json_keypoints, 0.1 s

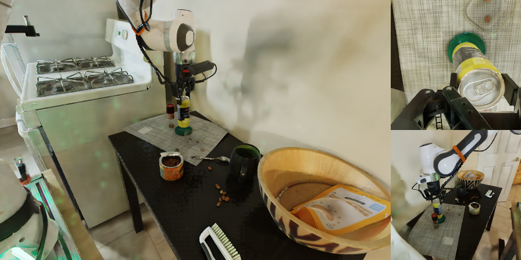R 642 172 165, 0 -1 -100, -98 -17 0, 58. Camera 108 -429 515, 61 59 -53, 71 -70 4
{"arm": {"points": [642.2, 173.3, 284.6, 680.3, 178.9, 164.5, 603.9, 165.4, 164.7]}}

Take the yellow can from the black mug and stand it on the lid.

{"arm": {"points": [641.4, 172.7, 272.1, 659.9, 175.1, 152.1, 622.9, 168.4, 152.2]}}
